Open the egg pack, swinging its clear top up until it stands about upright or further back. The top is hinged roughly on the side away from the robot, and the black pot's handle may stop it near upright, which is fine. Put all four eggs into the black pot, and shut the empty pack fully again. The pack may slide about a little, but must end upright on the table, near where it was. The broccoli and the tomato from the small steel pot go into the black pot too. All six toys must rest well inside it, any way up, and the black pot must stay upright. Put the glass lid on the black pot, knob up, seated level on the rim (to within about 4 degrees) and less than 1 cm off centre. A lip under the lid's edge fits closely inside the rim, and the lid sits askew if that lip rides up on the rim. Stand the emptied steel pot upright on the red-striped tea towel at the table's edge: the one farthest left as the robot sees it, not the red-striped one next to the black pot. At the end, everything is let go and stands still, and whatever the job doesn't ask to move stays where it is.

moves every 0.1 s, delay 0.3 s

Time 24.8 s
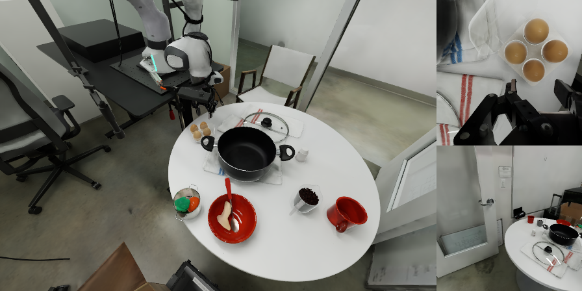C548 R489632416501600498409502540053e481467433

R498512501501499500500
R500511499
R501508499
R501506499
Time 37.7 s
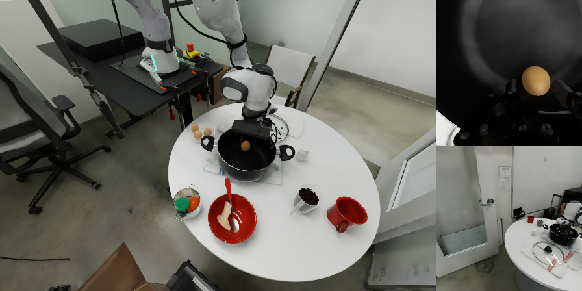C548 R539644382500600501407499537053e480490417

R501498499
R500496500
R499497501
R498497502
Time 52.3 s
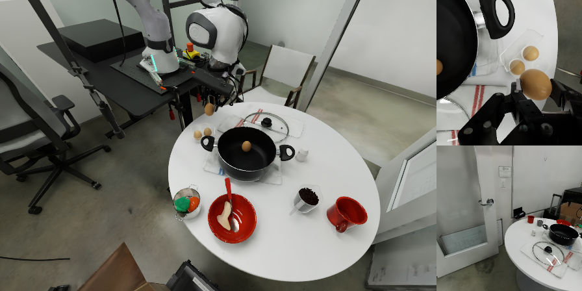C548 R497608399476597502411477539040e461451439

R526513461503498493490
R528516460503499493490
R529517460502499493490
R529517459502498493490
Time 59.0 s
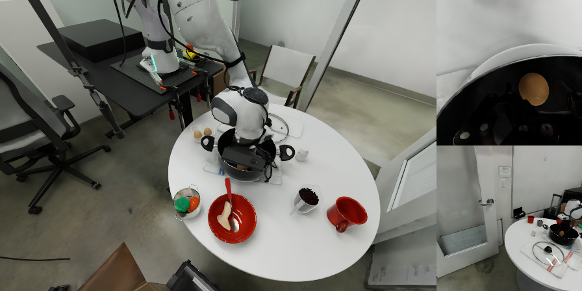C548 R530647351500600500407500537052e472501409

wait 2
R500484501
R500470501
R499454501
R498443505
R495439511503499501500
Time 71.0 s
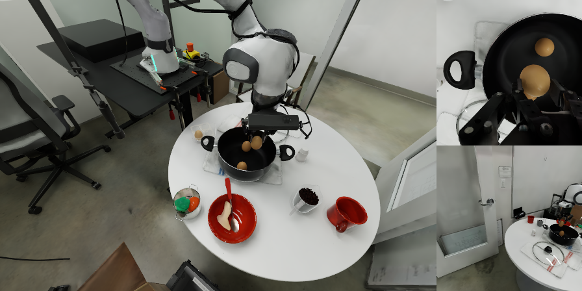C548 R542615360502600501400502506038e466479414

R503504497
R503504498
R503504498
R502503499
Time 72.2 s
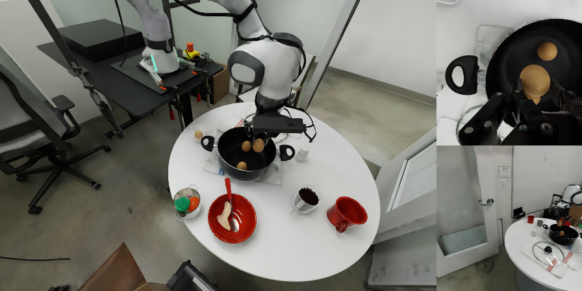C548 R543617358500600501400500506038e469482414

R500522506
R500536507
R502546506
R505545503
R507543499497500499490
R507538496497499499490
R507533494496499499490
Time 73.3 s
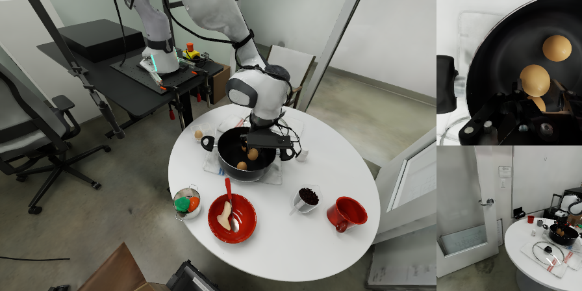C548 R542637363499600503400498506038e473494411

R505513495497500499490
R505513495497499499490
R505511495496499499490
R505511496496499499490
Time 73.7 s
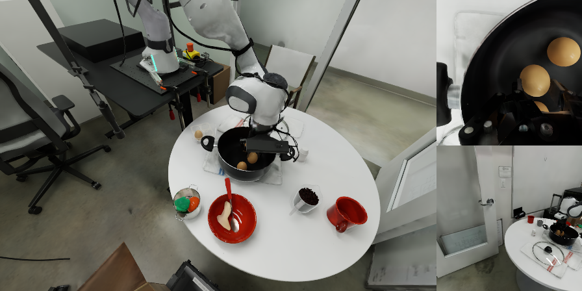C548 R542641362499600504400499506038e474498411

R505511496497500499490
R505509496497500498515
R505507496497500498515
R504504496497500498515
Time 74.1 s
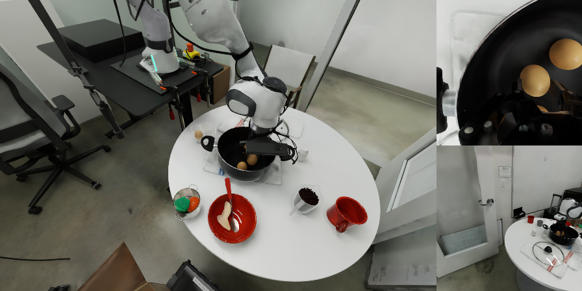C548 R542644362499600503400499506038e475500410

R504503496497500499510
R504502496497500499500
R504502496497500499500
R503503497
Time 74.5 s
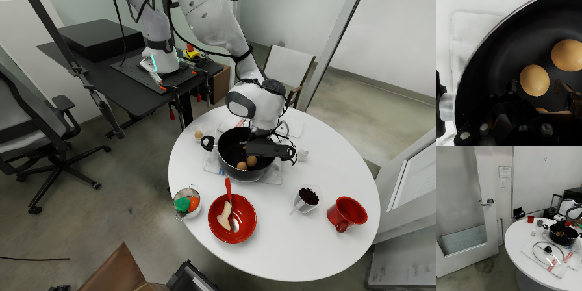C548 R542645362499600503400499506052e475501410

R502502499
hold
hold
hold
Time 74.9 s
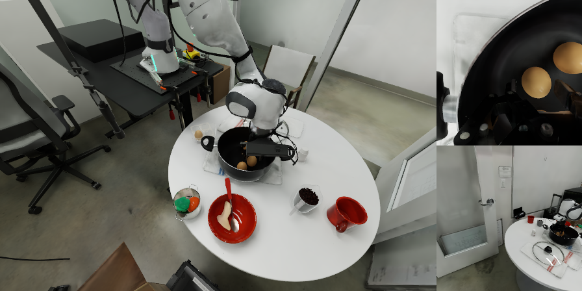C548 R543646361500600501400500506053e475502410

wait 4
R500485500
R500470500
R499455501
R498443504
R493439509
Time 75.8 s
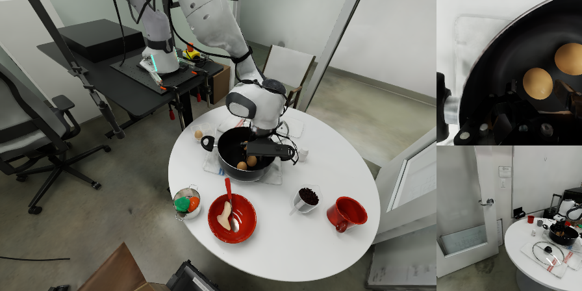C548 R544646360500600500400500506053e475501410

R489438513502501502500
R484441517503502503500
R481444520503502503500
R474452526503502503500
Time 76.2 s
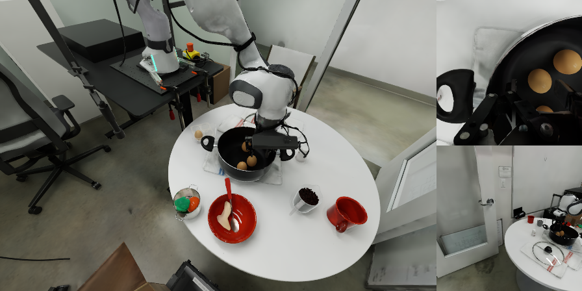C548 R547633357502600497400502506053e474494412

R468459531503502503500
R459469537503502503500
R454477542503502502500
R451483544503502501500
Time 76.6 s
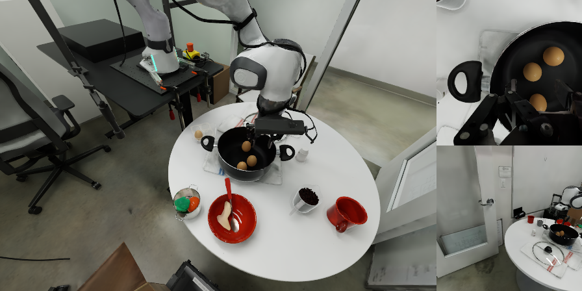C548 R545619358500600495400501507053e471483415

R449487545502502501500
R450489543
R449489541500502501500
R449489540
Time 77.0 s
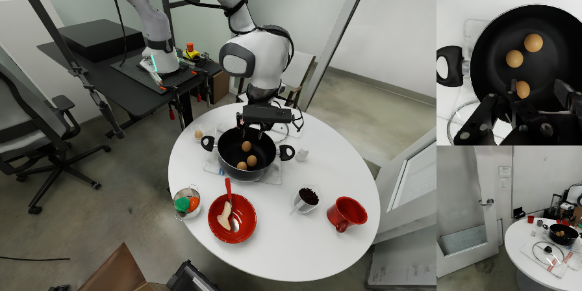C548 R535615366498600496400498509053e467473419

R450488539499501501500
R450488539498501501500
R450488539
R452488538498501501500
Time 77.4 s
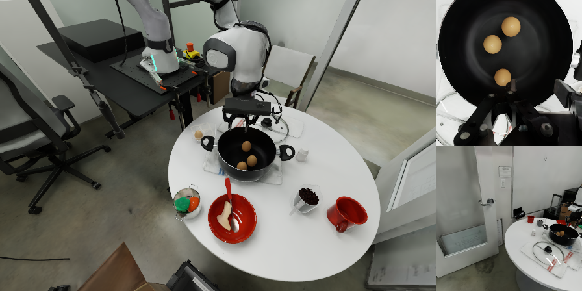C548 R524615375497600497401498511053e463466422

R452488538
R452488538499502502500
R454488537
R454488537498501502500
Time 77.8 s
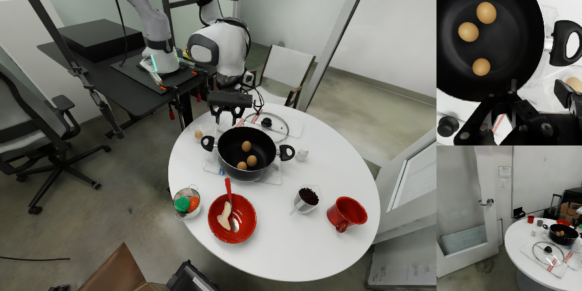C548 R512615384497600496401497512053e460460427

R455489537
R456490537498501501500
R460496534498502501500
R462503531
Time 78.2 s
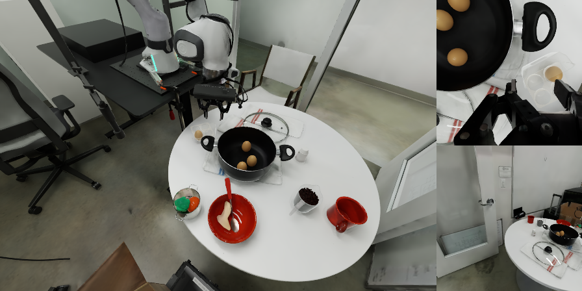C548 R499615393495600495401496514053e458455431

R470514525498502501500
R477524520
R486533513
R492537508500501501500
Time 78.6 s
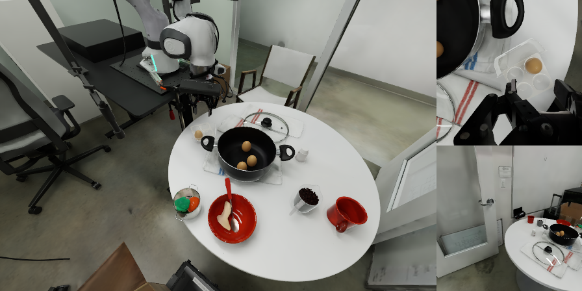C548 R487616400494600493401495515053e460454434

R497537501e561542497
R499534497
R499530497500500502500
R498523497
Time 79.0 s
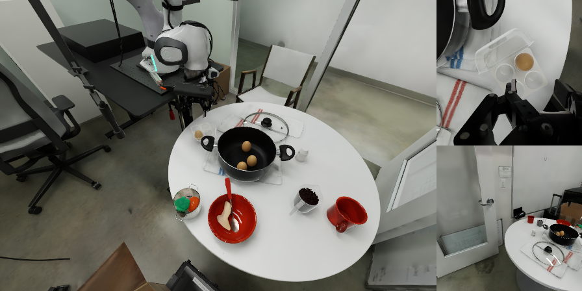C548 R482623404494600492402496517053e471459434

R498518497
R498514497
R499513498
R499512499
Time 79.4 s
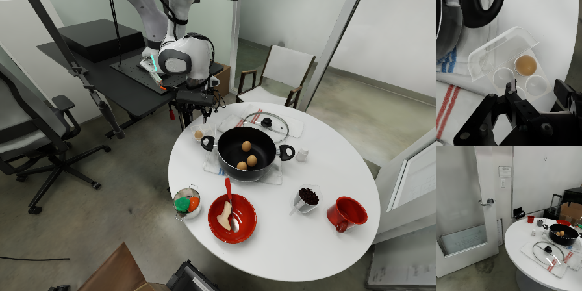C548 R482631404493599492402494517053e483468434

R499513500
R499512500
R499509500
R499506500
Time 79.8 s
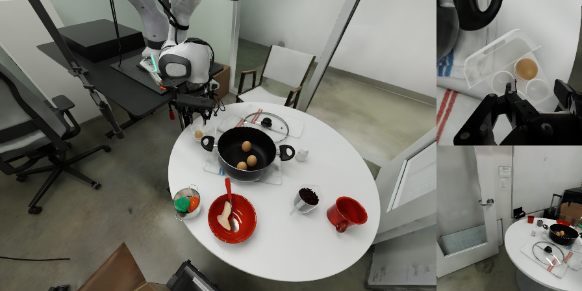C548 R482634403493599492402494517053e487472434

R500504500
R500502501
R500502501
R500502501
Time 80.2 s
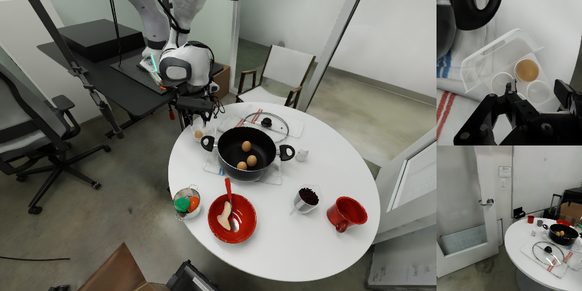C548 R481636403492599492402494517053e489475434

R499501502
hold
hold
hold
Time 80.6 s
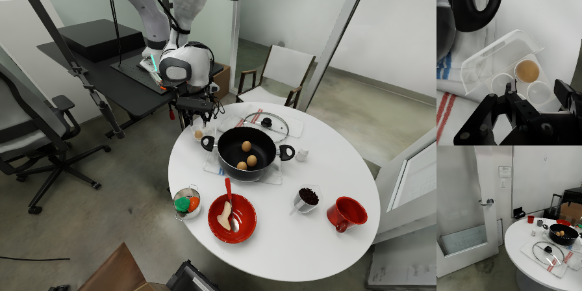C548 R482636403492599491402494518053e489475434

hold
R500502500499493500500e511506507
R501504500499487500500e516512509
R500506501499483501500
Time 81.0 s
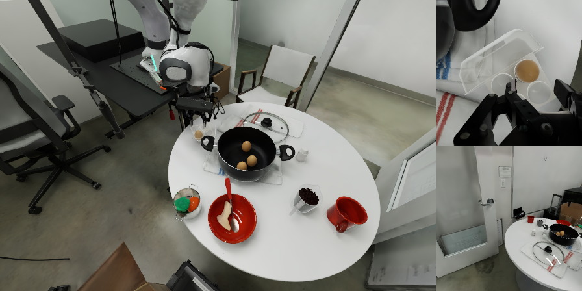C548 R482637403492599492402494518053e490476434

R499508502500482501500
R498506501500487501500
R498504499500492501500
R498502497500496500500
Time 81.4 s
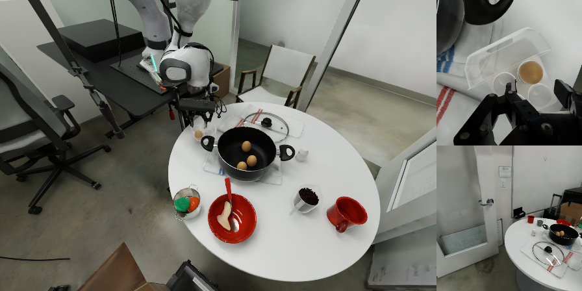C548 R483637403494599490400495506053e493478436

R499500496
R500500496
R500500496
R500500498
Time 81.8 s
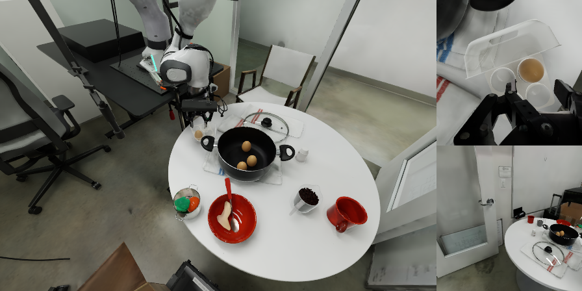C548 R482639404494599490400494498053e496481437

hold
hold
hold
hold
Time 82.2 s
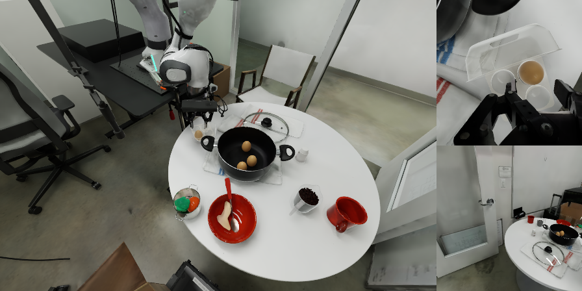C548 R482639403495599489400494497053e496481437

R499508499
R499516498
R498522497
R498526497
R499524497e503521490
R501521499e500515490
R503514500
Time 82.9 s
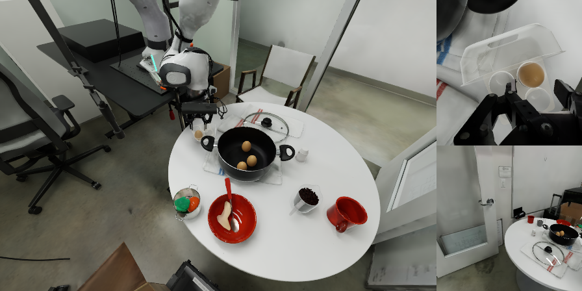C548 R482642402495599490400494496053e497485436

R503507501
R502503500
R502501500
R502501501500502500460
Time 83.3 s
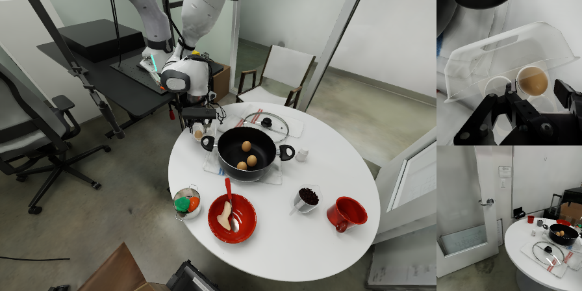C548 R481647402494599489400494496053e499490435

R502501501500502500460
R502501501500501500460
R500500501500501500460
R500500501500501501461
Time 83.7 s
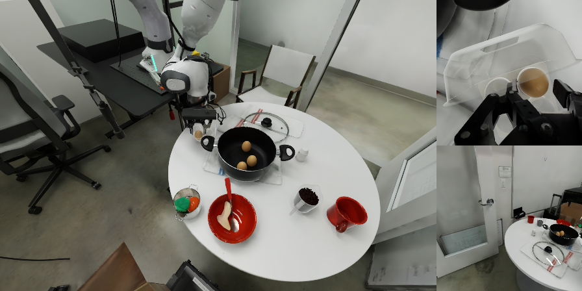C548 R481647402495599489400494496045e498490434

R500500501500501501461
hold
hold
hold
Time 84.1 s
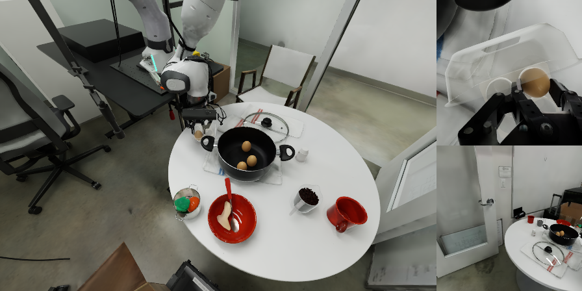C548 R482648401495599489400495497039e498490434

hold
R500488505
R499477509
R500463512
R500452515
R501444515
R502439514e455423516
R502437513e444421515
R503437514
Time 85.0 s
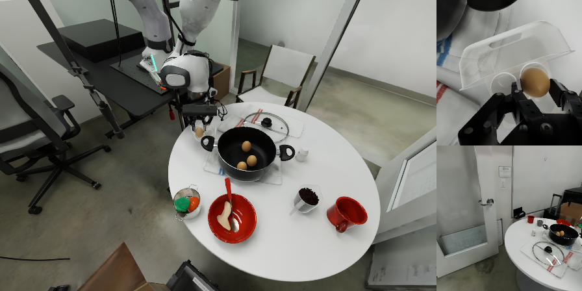C548 R483642403496599489400496497039e495483435

R503437514
R503438513e414431516
R502438513e414438522
R501438509
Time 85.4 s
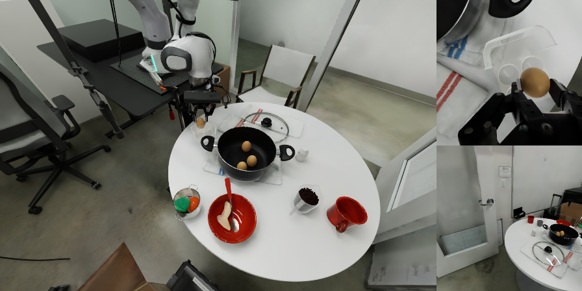C548 R486628404495599489400494497039e484466438

R502443504
R504450504500501501490
R510464501
R515475496502501501490
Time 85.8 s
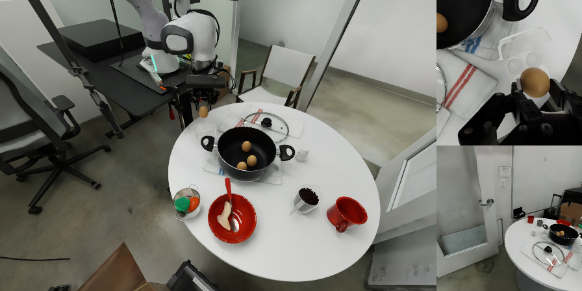C548 R490613405496599490400496497039e464451441

R519491489503502501490
R524502481503502500490
R527510475503502500490
R531518473504502500490
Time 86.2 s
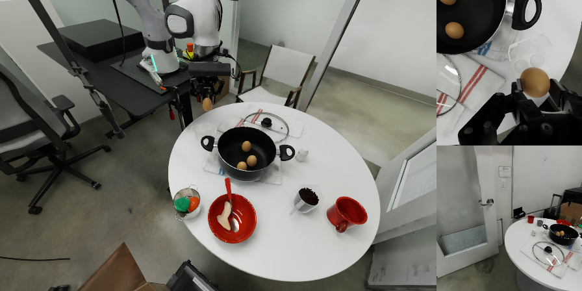C548 R495603403497599490400497498039e455444448

R534523472505503500490
R534525472505503500490
R536526472505503500490
R536526471505502501490
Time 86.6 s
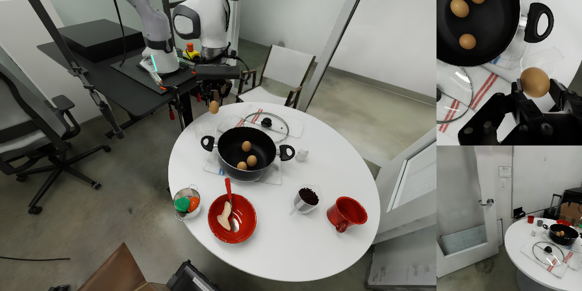C548 R502602395498600492400498500039e457447444

R535525472505502501490
R534524474505502500490
R530522477504502500490
R526520481504502500490
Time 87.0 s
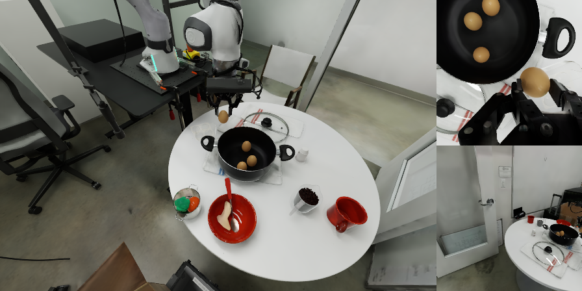C548 R512607386499600494400500502039e461453435

R521518486504502501490
R518515490504502501490
R514513494503501501490
R511511496503501501490
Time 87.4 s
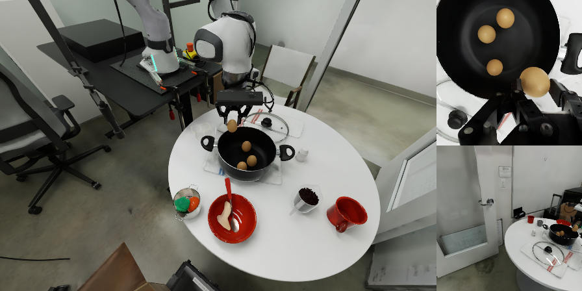C548 R520611378501600497400501504039e463460428

R509510498503501502490
R509510499503501502490
R509509499502501502490
R509509499
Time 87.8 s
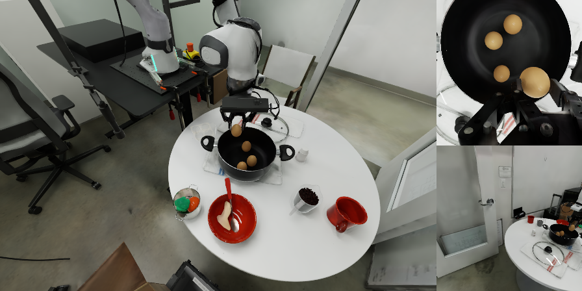C548 R524614374501600498400502505039e465464425

R508509500
R506508502503500502490
R505508504503500502490
R504507506
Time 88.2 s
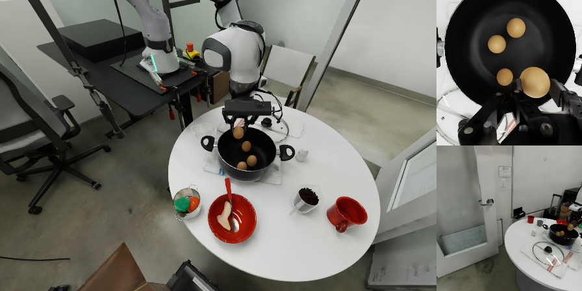C548 R526614372502600498400502506039e465466424

R503506506
R502506506
R501506506
R502505505
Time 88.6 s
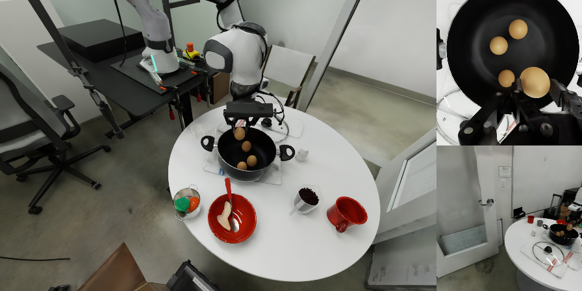C548 R527615372502600499400502505039e466467423

R501504503
R501502502
hold
hold
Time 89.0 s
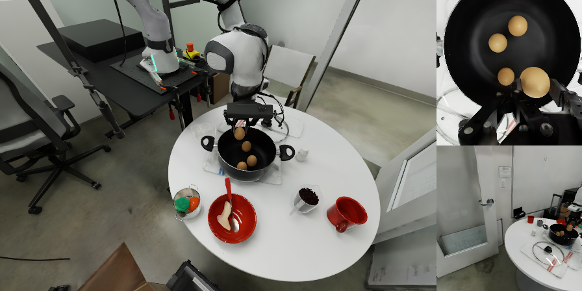C548 R527616373501600501400500506039e466468422

hold
hold
hold
R498499499
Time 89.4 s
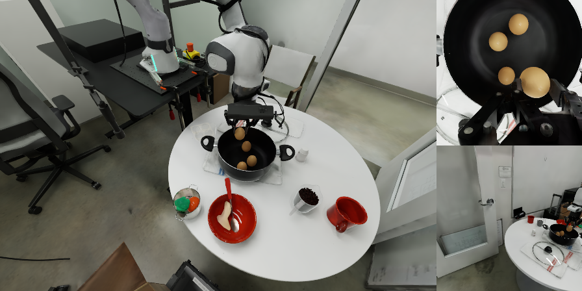C548 R527617373500600501400500505039e466468422

R498499499
R498499499
hold
hold
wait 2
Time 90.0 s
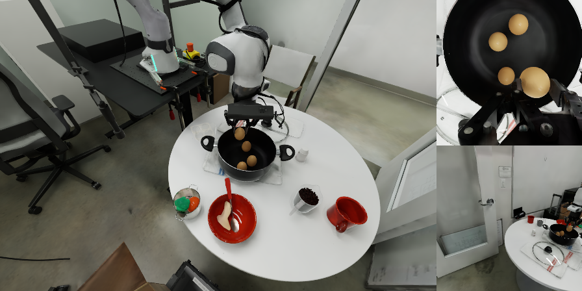C548 R527617373500600501400500505039e467468422

R500510500
R500521500
R500536500
R502548499
R504550498
R506550497
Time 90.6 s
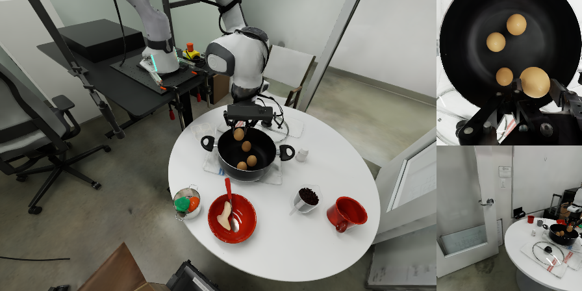C548 R526618373499600501400499505039e468469422

R506545496498500498490
R507539495498501498490
R507533495498501498490
R507526496498501498490
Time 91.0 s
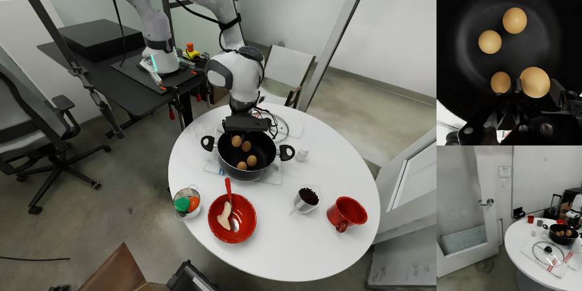C548 R525630374498600502400498505039e471477419

R506522496498501498490
R506519497498501498490
R505518497498501498490
R505518498498501498490
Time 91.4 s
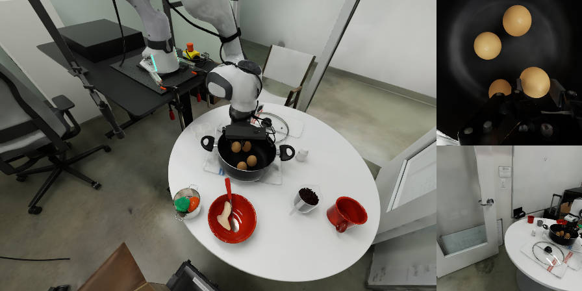C548 R525638374498600502400498505039e474483416

R505516498498501498490
R505516499498501498490
R504516499498501498490
R504514499498501498514
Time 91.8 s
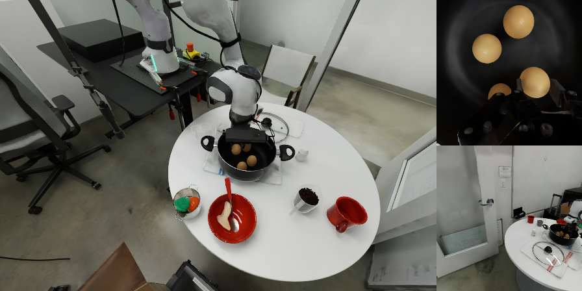C548 R526642373498600502400498505039e475486415

R504511499498501498514
R504509499498501498514
R504507499499501498508
R504507500
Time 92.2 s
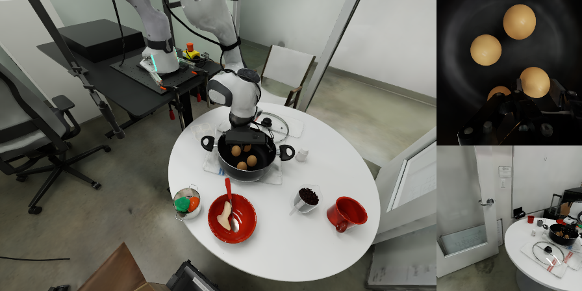C548 R526644373498600502400498504042e475488415

R504507500
R503507501
R502505501
R501503500
